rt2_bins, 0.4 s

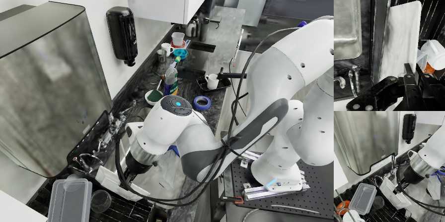R 592 247 276, 45 20 -87, 9 96 26, 8. Camera 422 471 867, 9 -68 -73, -99 -14 0

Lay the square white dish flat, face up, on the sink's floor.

0 121 128 180 120 141 127 255
